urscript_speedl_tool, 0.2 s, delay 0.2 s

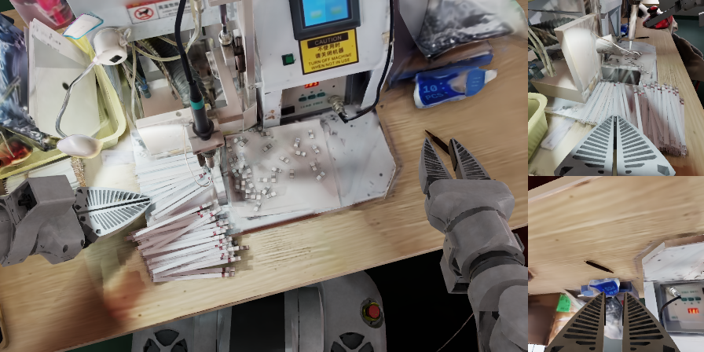R 259 738 305, 1 55 84, -100 0 2, 30. L -185 785 234, 67 64 37, 48 0 -88, 1. Camera 798, 0 94 33, 100 0 0

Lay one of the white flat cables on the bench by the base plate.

speedl(in_tool([0.000, 0.000, 0.000, 0.00, 0.00, 0.00]), a=5) # right
rq_move(188) # right
speedl(in_tool([0.073, 0.041, -0.084, 0.00, 0.00, 0.00]), a=5) # left
rq_move(255) # left
